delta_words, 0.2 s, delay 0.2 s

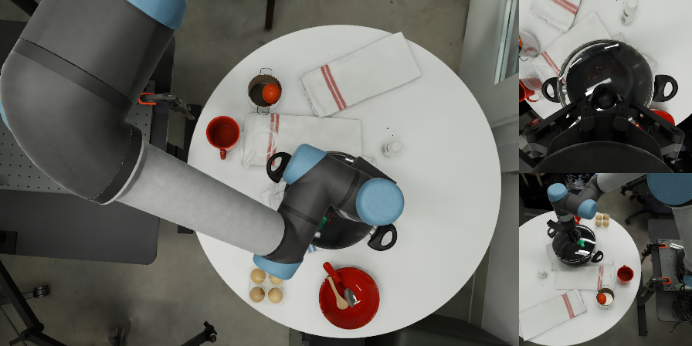R 181 878 5, -4 100 2, 81 4 -58, 42. Camera 1058, 0 100 8, 100 0 0

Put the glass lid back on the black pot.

R right 1 down 10 near 1 tipleft 3 close 40
